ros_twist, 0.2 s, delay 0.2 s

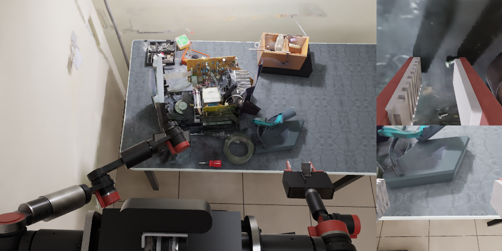R 308 -415 201, 76 -2 -65, -1 -100 2, 70. L 427 41 17, 9 2 -100, -12 99 1, 21. Camera -39 -47 1383, 38 2 -92, 2 -100 -1

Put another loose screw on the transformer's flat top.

right_twist: {linear: {x: 0.000, y: 0.000, z: 0.000}, angular: {x: 0.00, y: 0.00, z: 0.00}}
right_gripper: {position: 0.070}
left_twist: {linear: {x: 0.002, y: 0.001, z: 0.010}, angular: {x: 0.01, y: 0.00, z: -0.67}}
left_gripper: {position: 0.022}
